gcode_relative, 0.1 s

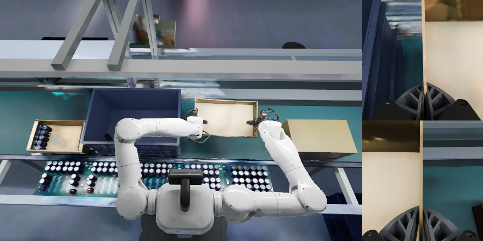R 506 -420 366, 74 -4 -67, -4 -100 1, 3. L 513 -49 365, 68 -3 -73, -5 -100 -1, 3. Camera -155 -3 1369, 55 3 -84, 3 -100 -2

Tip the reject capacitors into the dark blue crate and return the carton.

T1 G91 G1 X-0.1 Y-1.8 Z-5.1 A0.0 B0.3 C0.0 S0.0
T2 G91 G1 X-0.5 Y-1.8 Z-5.5 A-0.1 B0.2 C0.1 S0.3
